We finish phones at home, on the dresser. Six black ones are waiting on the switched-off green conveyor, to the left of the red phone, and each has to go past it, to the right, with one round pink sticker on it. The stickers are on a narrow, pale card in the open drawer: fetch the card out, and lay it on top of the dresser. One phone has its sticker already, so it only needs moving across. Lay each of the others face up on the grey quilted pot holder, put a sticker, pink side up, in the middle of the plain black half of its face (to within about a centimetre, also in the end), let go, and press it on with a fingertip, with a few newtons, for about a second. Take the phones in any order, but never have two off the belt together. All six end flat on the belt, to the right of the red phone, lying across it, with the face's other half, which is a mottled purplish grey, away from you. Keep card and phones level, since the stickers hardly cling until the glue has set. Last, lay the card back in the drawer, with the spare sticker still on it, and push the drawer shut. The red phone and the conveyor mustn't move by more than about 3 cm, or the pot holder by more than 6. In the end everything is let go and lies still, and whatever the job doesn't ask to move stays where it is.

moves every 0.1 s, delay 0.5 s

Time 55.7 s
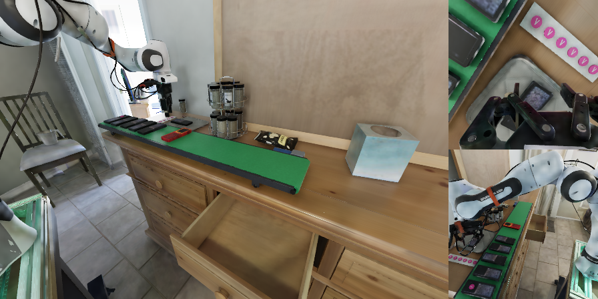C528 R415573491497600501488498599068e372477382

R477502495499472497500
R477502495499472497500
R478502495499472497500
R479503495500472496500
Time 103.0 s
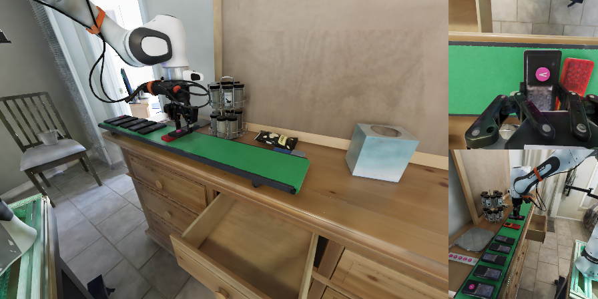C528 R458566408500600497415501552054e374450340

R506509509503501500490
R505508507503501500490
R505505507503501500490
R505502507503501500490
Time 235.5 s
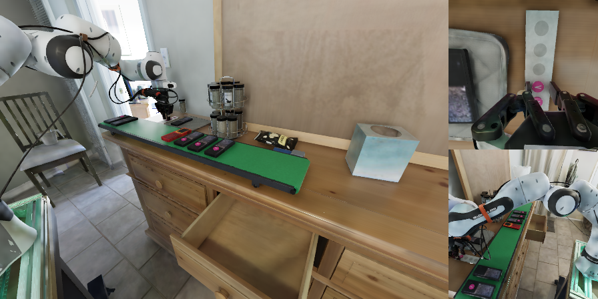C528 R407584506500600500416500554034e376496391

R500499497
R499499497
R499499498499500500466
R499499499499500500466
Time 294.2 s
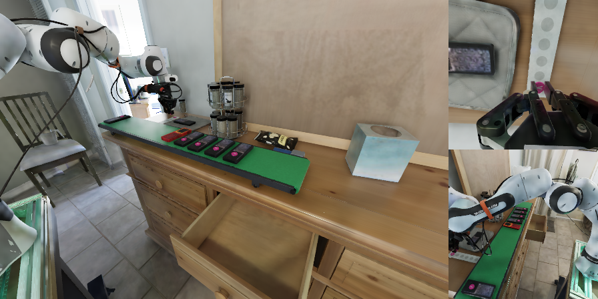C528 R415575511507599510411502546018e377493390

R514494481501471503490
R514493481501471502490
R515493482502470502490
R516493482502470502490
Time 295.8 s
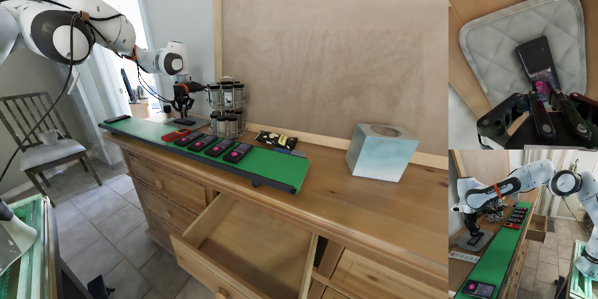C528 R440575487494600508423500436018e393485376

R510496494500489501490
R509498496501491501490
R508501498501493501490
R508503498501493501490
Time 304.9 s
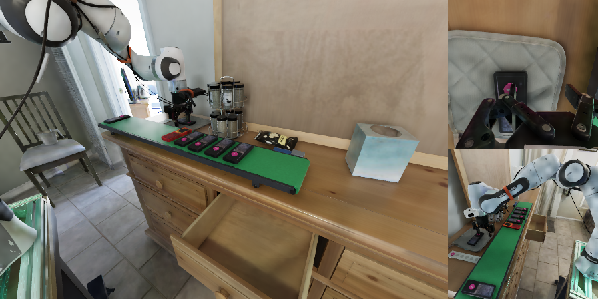C528 R440581471500600500446500416080e394477367

R500504500
R500504500
R500503500
R500503500
R500503500
R500503500
R500503500
R500503500
R500503500
R500503500
R500489500
R500476500
R500468506
R499462512
R497466521
R496474529
R495486535
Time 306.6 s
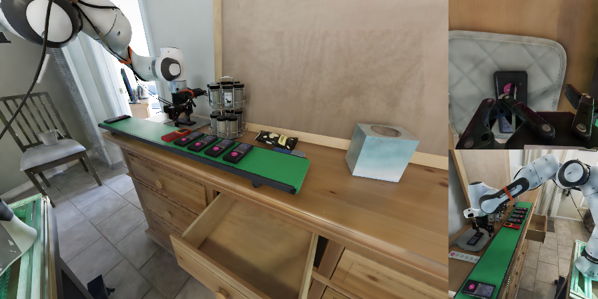C528 R441581472500600501446501416080e394477367

R497494536
R500496527
R503500519498500499508
R504502511498500499508
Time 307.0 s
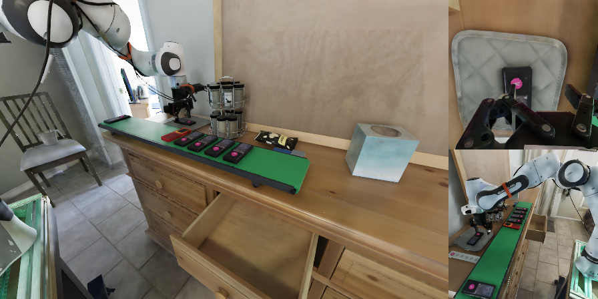C528 R441575476501600501446501416080e394478369

R504498507498500499506
R503497504
R503495502
R502494501
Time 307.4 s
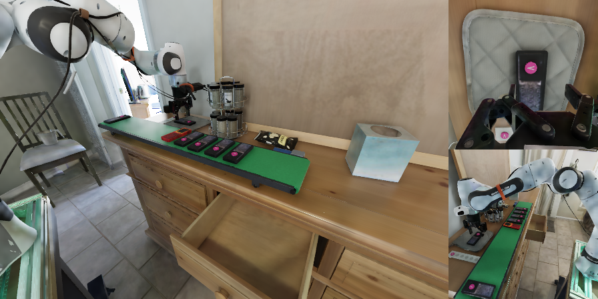C528 R439577484499600501446501416081e394484374

R502493501
R502493502
R502493503
R502494503
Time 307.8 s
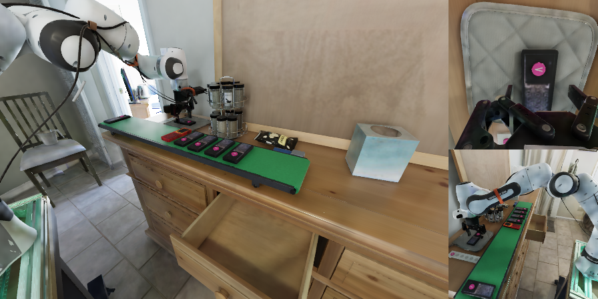C528 R439582485498600501446500416088e395489377

R503493504
R503491505
R503488505
R503488505
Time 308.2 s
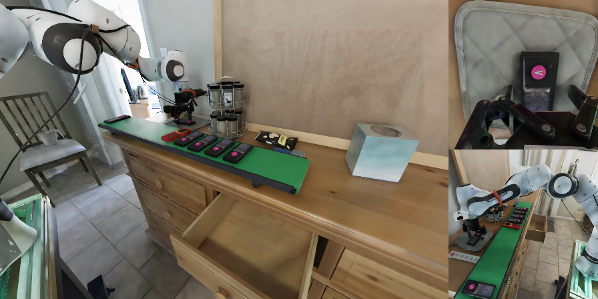C528 R439584485498600500446499416088e395490377

R503488505
R502489504
R501491502
R500494499
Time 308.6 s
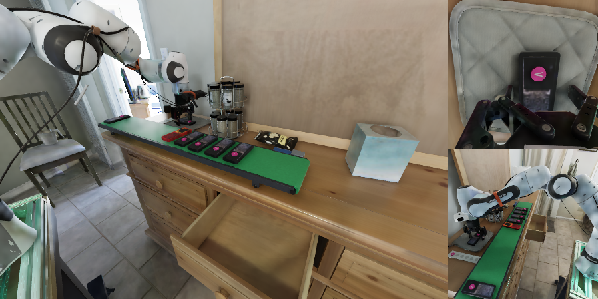C528 R439585485498600499446498416088e395490378

R500496497
R499498495
R499498495
R498498496
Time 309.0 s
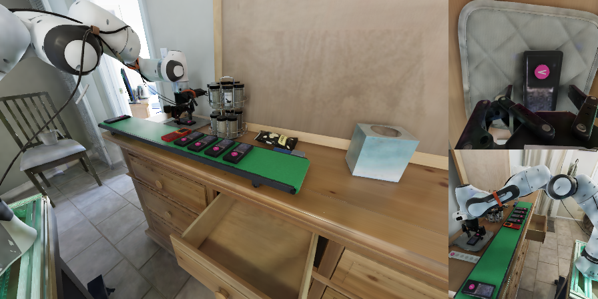C528 R440584486500600500446500416088e394490378

R498498496
R498498497
R498499498
R498500499
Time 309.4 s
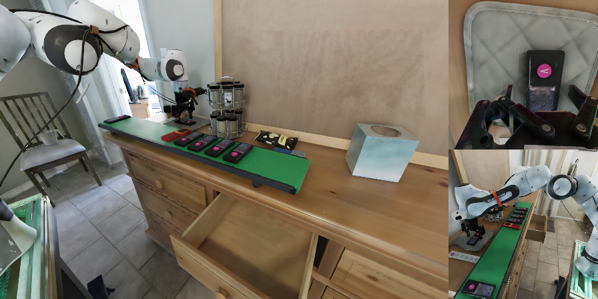C528 R440583487500600500446501416088e394490378

R498501499
R498501499
R498501499
R498501499
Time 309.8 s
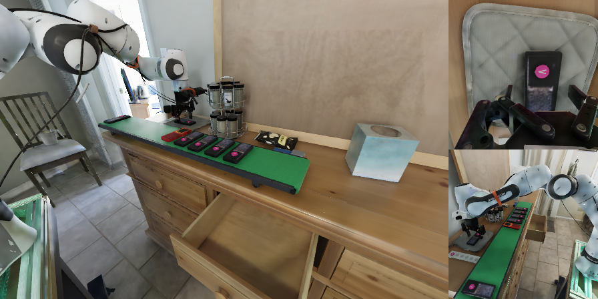C528 R440582486500600500446500416088e394490378

R498501499
hold
hold
hold
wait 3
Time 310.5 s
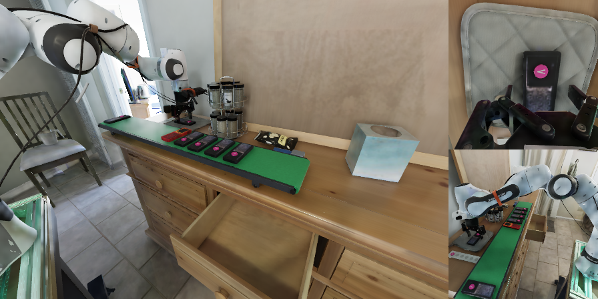C528 R440583486500600499446499416088e394490378

hold
R501500501501500500464
R501500502501500500464
R500500502501500500467
R500500502501500500477
R500500502501500500487
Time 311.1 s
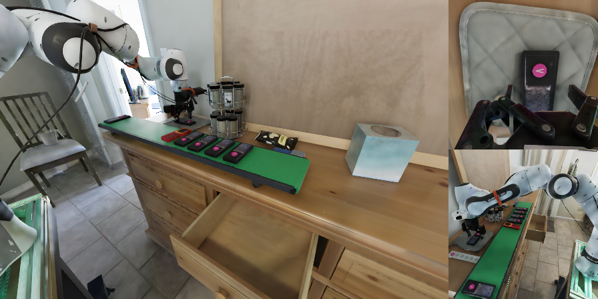C528 R440582485500600499446499416088e394490378

hold
hold
hold
hold
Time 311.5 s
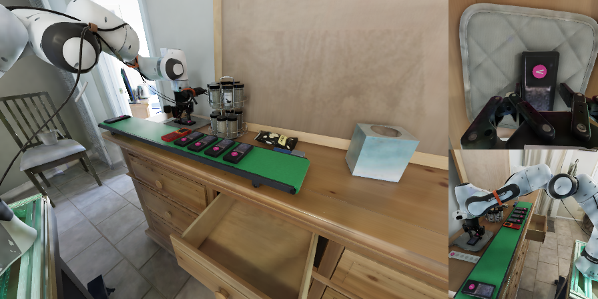C528 R440582485500600499446499416061e394489378

hold
hold
hold
hold
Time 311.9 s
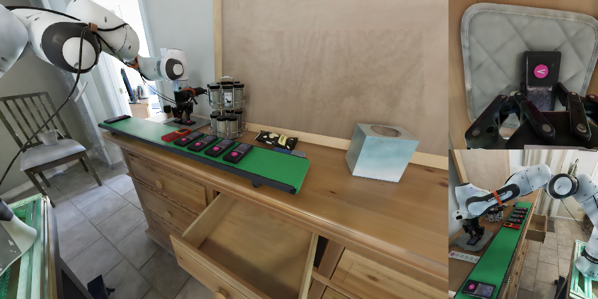C528 R440582486500600500446500416053e394489378

R500500500500499500460
R500500500500499500460
R500500500500499500460
hold
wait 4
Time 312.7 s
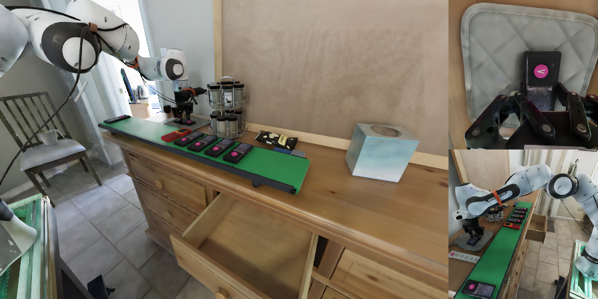C528 R440582486500600500446500416053e394489378

hold
R500491500
R500483500
R500466499
R500453498
R499449489498505500490
R498450482498510501490
R496465470498518501490
R494479459498524502490
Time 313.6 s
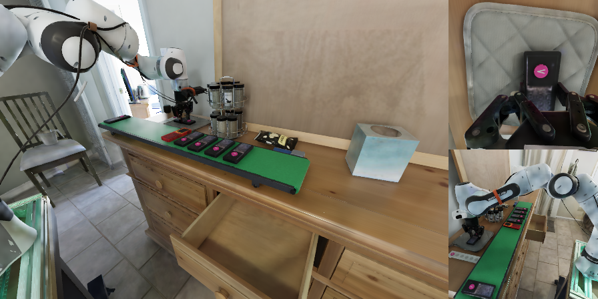C528 R440580486500600501447501415053e394488377

R492492450497528502490
R492497447498530501490
R492499447499531500490
R492499446499532499490
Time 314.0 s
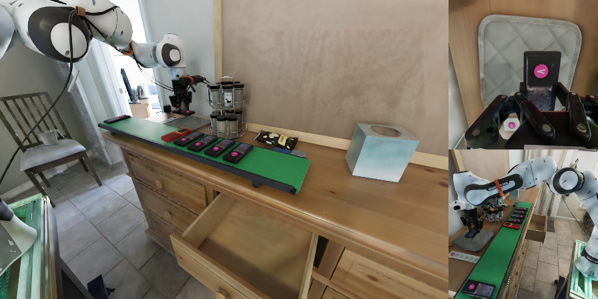C528 R441565484501600502442502419053e392481373

R493497446499532498490
R493495447499532498490
R493494448499531498490
R493494449500531498490
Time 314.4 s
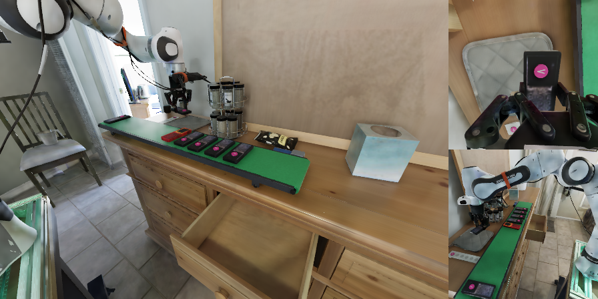C528 R439564472498600500423499436053e389471365

R493493451500531498490
R493493452501532498490
R495493453501531499490
R496492453501531499490
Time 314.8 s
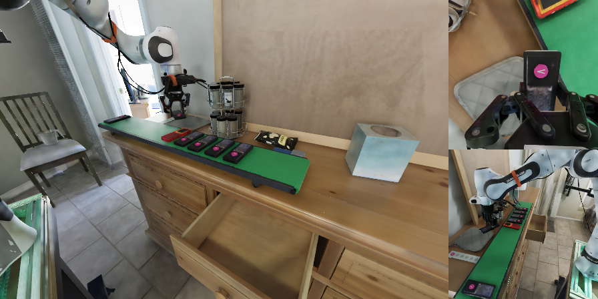C528 R438564457499600499408498462053e384462356

R501492453501530498490
R505491454501529498490
R511491457501526498490
R516491460501523498490
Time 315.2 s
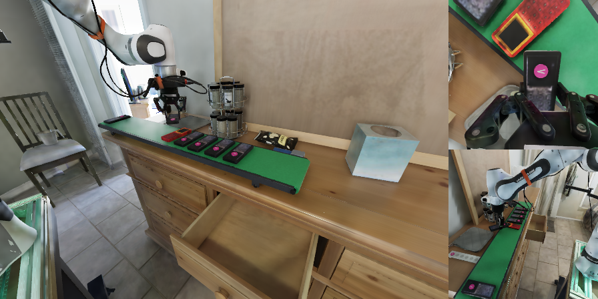C528 R437565442499600499401498490053e378455349

R524491465501519499490
R529492469502516499490
R534492475502512499490
R538493479502509499490
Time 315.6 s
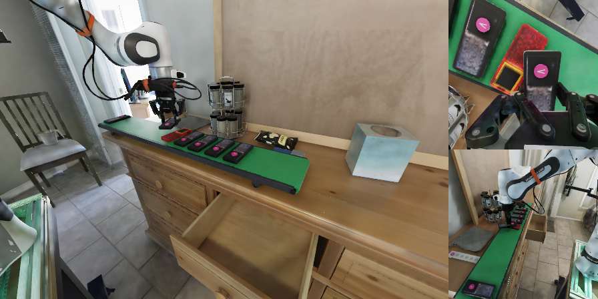C528 R438565427499600498402499517053e372450342

R540493482502507499490
R542493484501505499490
R545493485501503500490
R548494487501503500490
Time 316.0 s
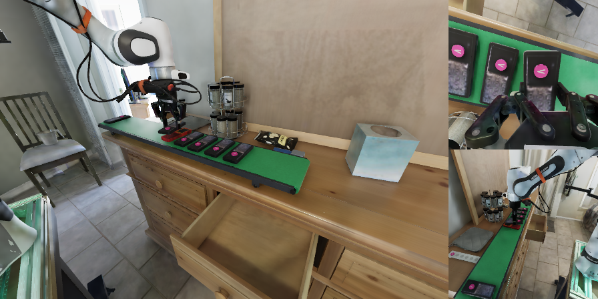C528 R446564414499600499405500533053e370448338

R550495488
R551497487501502501490
R551497487500502501490
R551497486500502501490
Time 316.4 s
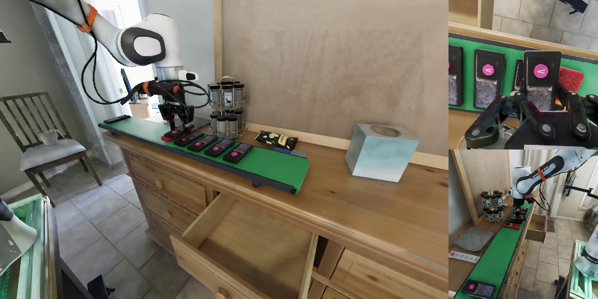C528 R456564405500600499408500539053e372448336

R551497486500502502490
R550496486500502502490
R550496485500502502490
R550496485500502502490
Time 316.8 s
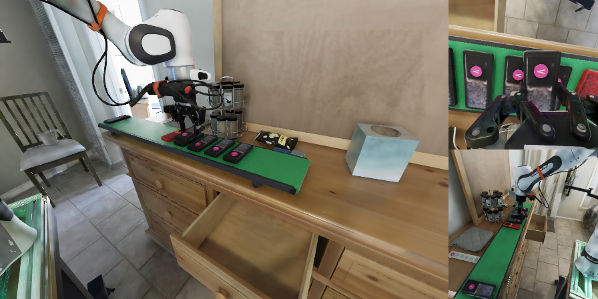C528 R466564399501600500409501542053e375450336

R550497485500502502490
R550497485500502503490
R551498485500502503490
R551498485500502503490
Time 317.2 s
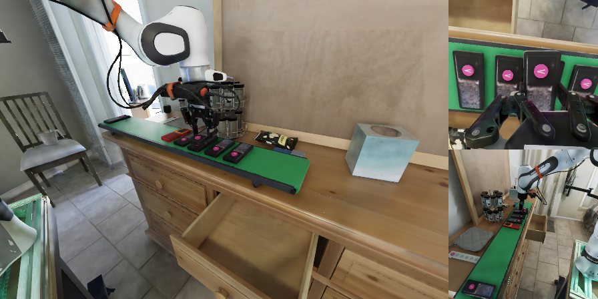C528 R480564390502600500411502545053e382452336

R552498485500502502490
R551499485500502502490
R551499485500502502490
R551499485500502502490
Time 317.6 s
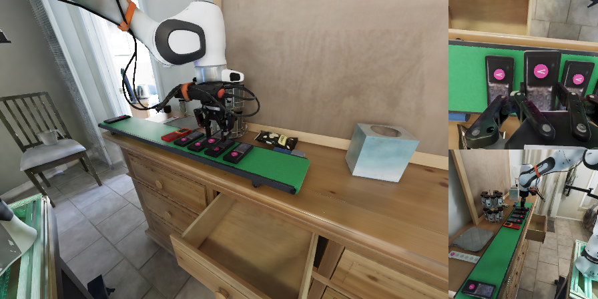C528 R492563382502600500412501548053e388456336

R549500486500502502490
R546501488
R539501492500501502490
R531506497
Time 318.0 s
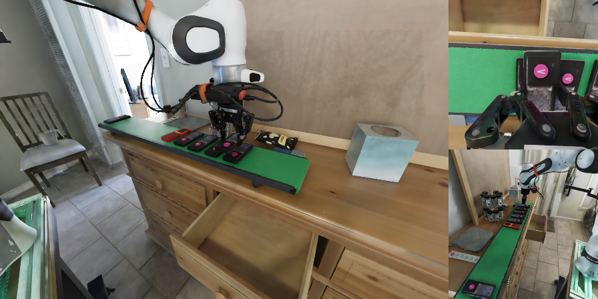C528 R503563376502600500414501551053e395460335

R525509501
R519511504499500502490
R516511505
R513507505
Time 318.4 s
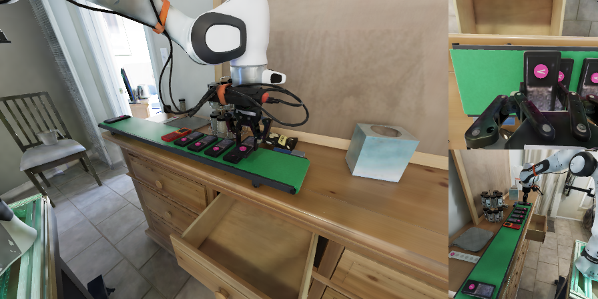C528 R515564368502600500416501554053e402466335

R511506505
R510506505
R509507506
R509508506
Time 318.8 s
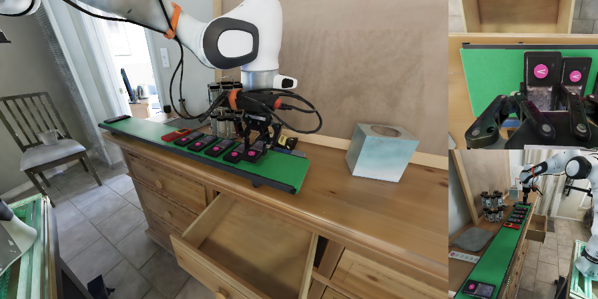C528 R520567367501600500416501554053e406470335

R509506506
R510503506
R511501506
R511499506
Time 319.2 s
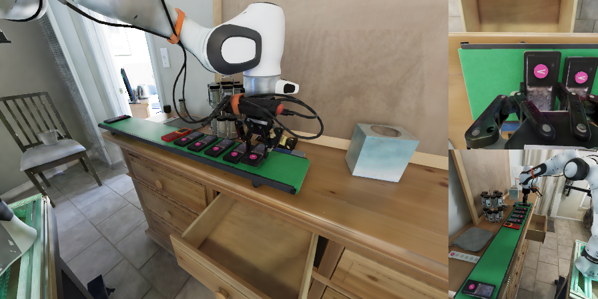C528 R520569367500600500416500555053e408471335

R511499506
R511500506
R510499506
R508498506
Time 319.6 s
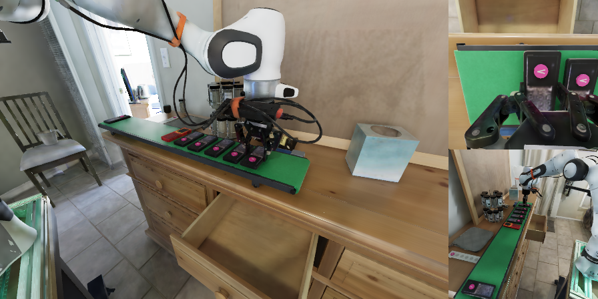C528 R520571366500600500416500555053e408472336

R506495505
R503494503
R501495501
R499497499
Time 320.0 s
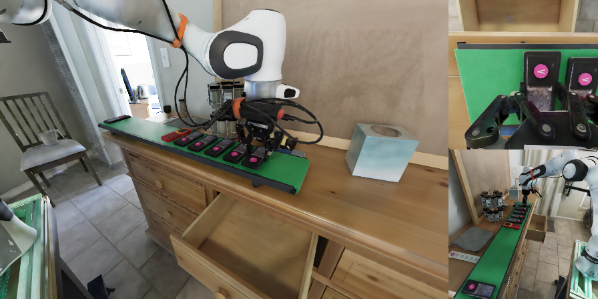C528 R521572367500600500416500554053e409473336

R498499498
R498500498
R498500499
R498500500
